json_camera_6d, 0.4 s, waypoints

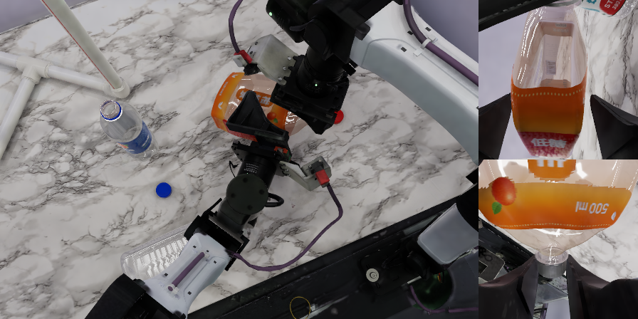R 132 -67 653, -12 36 93, 38 -85 37, 29. L 36 -80 688, 37 -87 31, 28 43 86, 89. Camera 777, 0 -24 -97
{"right": {"position": [0.132, -0.067, 0.653], "rotation": [-0.916, -0.398, 0.039, 0.383, -0.845, 0.373], "gripper": 0.029}, "left": {"position": [0.036, -0.080, 0.688], "rotation": [0.884, 0.229, -0.407, 0.284, 0.428, 0.858], "gripper": 0.089}}

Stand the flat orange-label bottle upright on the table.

{"right": {"position": [0.132, -0.067, 0.653], "rotation": [-0.916, -0.398, 0.039, 0.383, -0.845, 0.373], "gripper": 0.000}, "left": {"position": [0.037, -0.078, 0.694], "rotation": [0.883, 0.237, -0.405, 0.266, 0.458, 0.848], "gripper": 0.049}}
